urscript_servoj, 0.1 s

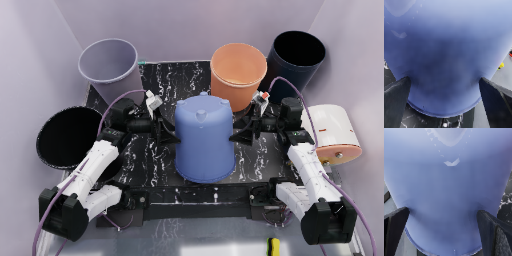R joints 2 53 36 -10 -74 7, 197 -132 235, 21 97 -14, 81 -25 -53, 88. L joints -19 60 41 -8 61 -12, 195 82 229, 13 -97 -21, -80 -23 56, 87. Camera -160 20 937, 47 0 -88, -2 -100 -1
servoj([0.0435, 0.9322, 0.6292, -0.1821, -1.2939, 0.1195]) # right
rq_move(0) # right
servoj([-0.3280, 1.0513, 0.7171, -0.1373, 1.0660, -0.2022]) # left
rq_move(1) # left

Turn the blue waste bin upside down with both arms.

servoj([0.0931, 0.8948, 0.5516, -0.0020, -1.3749, -0.1042]) # right
rq_move(2) # right
servoj([-0.4208, 0.9683, 0.6697, -0.0104, 1.0301, 0.0494]) # left
rq_move(4) # left
